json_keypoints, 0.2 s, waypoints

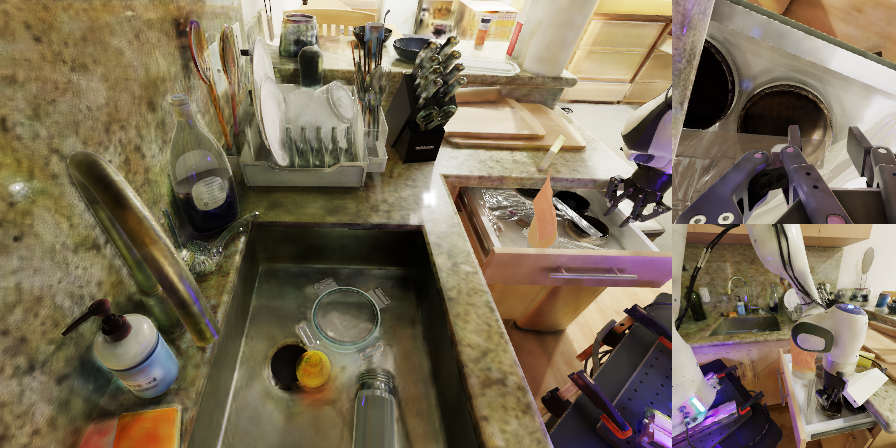R 349 -360 107, 4 -2 -100, -96 27 -4, 42. Camera 277 616 650, 58 -45 -68, -59 -81 3
{"arm": {"points": [344.2, -358.2, 226.4, 378.6, -368.6, 107.9, 319.4, -352.2, 105.2]}}

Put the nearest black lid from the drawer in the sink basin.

{"arm": {"points": [348.9, -364.0, 216.7, 378.4, -373.0, 96.7, 319.4, -355.1, 96.7]}}
